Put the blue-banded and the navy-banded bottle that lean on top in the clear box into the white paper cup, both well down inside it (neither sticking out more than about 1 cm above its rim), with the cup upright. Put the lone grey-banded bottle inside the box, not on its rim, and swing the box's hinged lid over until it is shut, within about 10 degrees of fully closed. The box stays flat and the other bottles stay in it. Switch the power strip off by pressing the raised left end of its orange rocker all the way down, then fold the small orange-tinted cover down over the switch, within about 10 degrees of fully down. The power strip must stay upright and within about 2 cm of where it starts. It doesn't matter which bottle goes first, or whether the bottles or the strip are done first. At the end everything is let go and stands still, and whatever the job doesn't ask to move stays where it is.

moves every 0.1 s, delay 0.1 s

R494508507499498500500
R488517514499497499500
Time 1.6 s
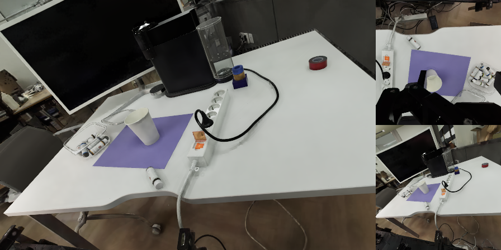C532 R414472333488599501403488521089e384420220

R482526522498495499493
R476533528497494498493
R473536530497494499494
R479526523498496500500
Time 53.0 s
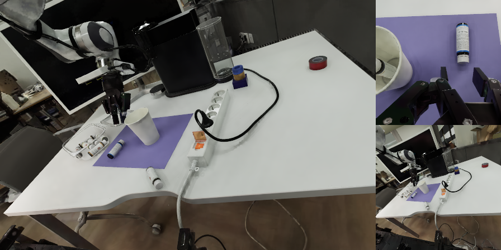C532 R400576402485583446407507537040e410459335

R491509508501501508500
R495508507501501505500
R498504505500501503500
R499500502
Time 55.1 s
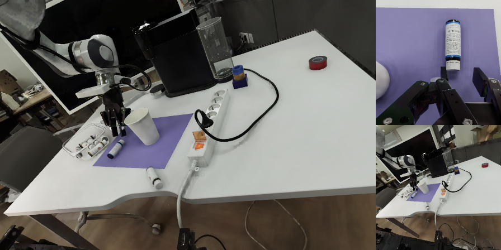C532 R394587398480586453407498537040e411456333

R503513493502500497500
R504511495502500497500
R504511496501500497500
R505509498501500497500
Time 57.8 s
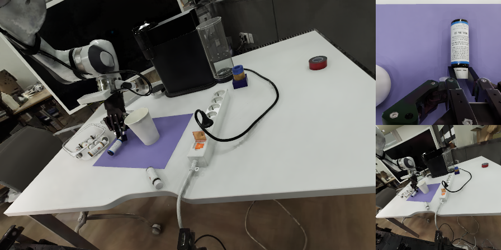C532 R395589397482588456407500538021e411454333

R511445502503511491490
R512453495505516487490
R514460486505518485490
R517464483506519484490
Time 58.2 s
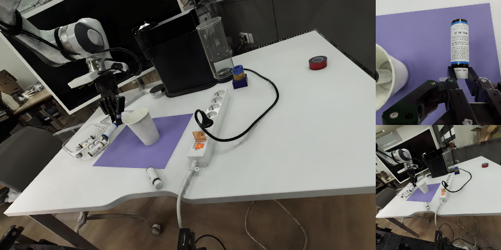C532 R399574401486591461412507548021e409445328

R519464482506519483490
R519463482507519482490
R519462483507519481490
R518462484507519481490
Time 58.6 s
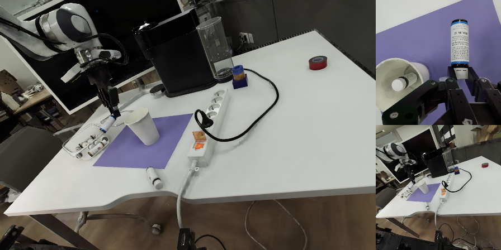C532 R404565399495595469426517565021e406435320

R517463485507519481490
R517465486508519481490
R517467486508519482490
R517470487508519482490
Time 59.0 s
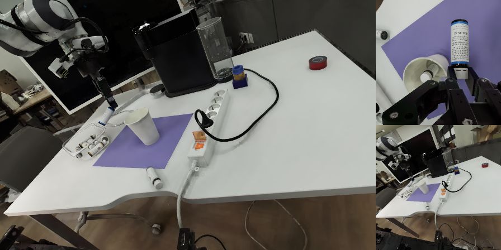C532 R410556396508597476445525580021e401426312

R517472487508520482490
R517475488508520482490
R516478489508519482490
R515481490508519483490
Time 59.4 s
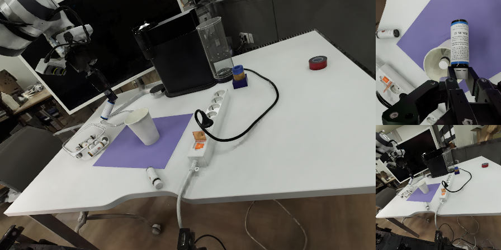C532 R415549394522596480468526591021e398422306

R514483490508519483490
R514485491508519483490
R514487491508519482490
R513488491507520482490
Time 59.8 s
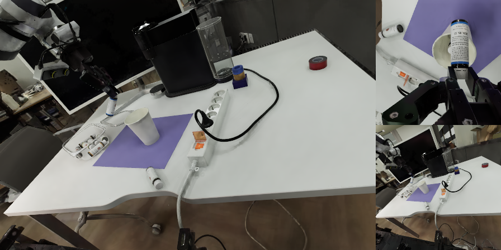C532 R420546392535592482491522597021e395420304

R513489490506520482490
R512491490506520482490
R512493492506519483490
R510496494504514487490
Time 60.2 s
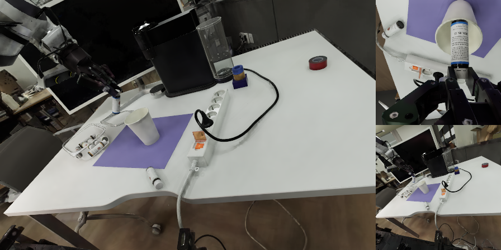C532 R423545390547586481515514598021e393420304

R510499496504513488490
R510501497503513487490
R510501498503512488490
R508501500502510490490
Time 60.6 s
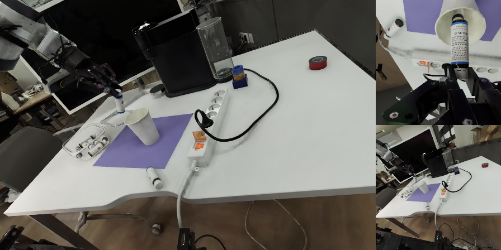C532 R425545388554581479529505595021e392420305

R507500503502509491490
R506498505501507493490
R505497506500504495490
R504496506499502497490
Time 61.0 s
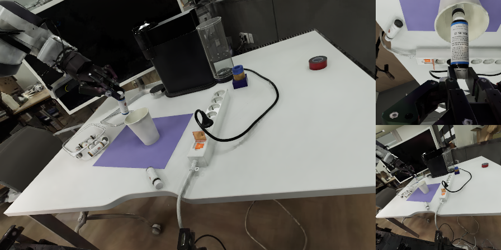C532 R426546386558578477537500593021e391422306

R504495506499501497490
R504495506499501498490
R504495506
R502497505
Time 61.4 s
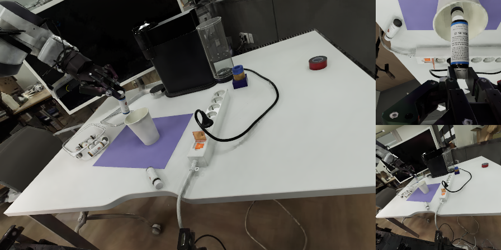C532 R427546387559577476538500592021e391422307

R501499504
hold
hold
hold
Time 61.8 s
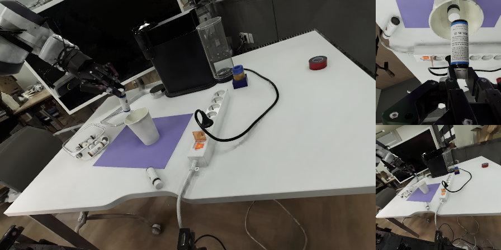C532 R427545388560576475539500592021e391423308

hold
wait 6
R498509499497500495490
R496520500495500490490
R496533502495500489490
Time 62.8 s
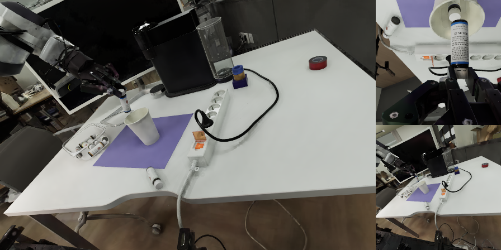C532 R427546388560575474539501592021e390424309

R496543505496500489490
R499537507498500492490
R503534507499501494490
R505528506501501496490
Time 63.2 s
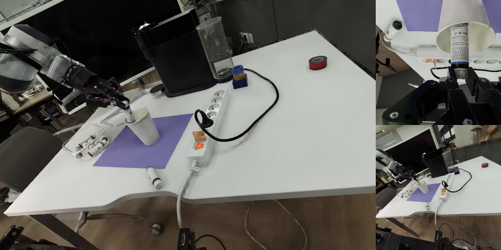C532 R425556387566569471538502592021e388430316

R505523506502501497490
R504520505502500498490
R503519505
R502518505
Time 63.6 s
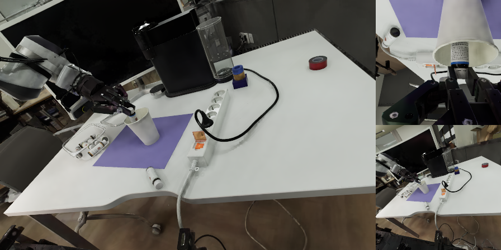C532 R426562387567568470539503592021e387434320

R502517505503500498490
R502516506503500498490
R502514506502500498490
R502513506
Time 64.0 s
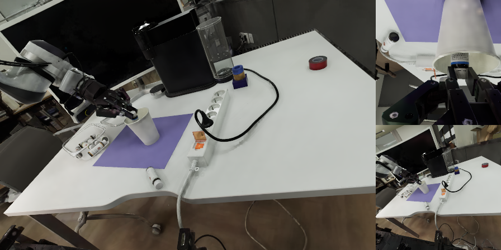C532 R426565387567568469539503592021e387435322

R502511505
R502509505503499499490e494505504
R502508505503499499490e494504503
R501506504503499499490
